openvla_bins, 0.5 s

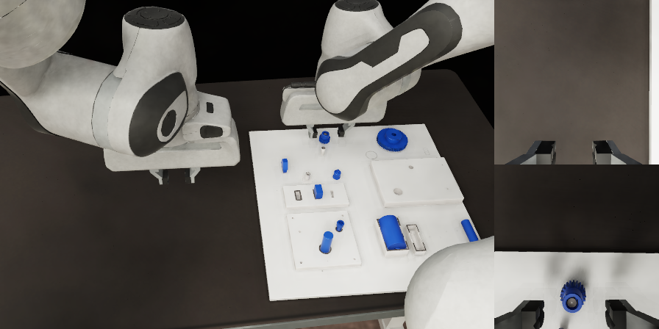R 164 -67 971, -4 68 73, 99 -5 10, 47. L -112 19 761, -2 67 74, 100 -5 7, 27. Camera 708, 2 -67 -74

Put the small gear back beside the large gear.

128 130 130 129 128 127 155 128 128 128 128 128 128 90
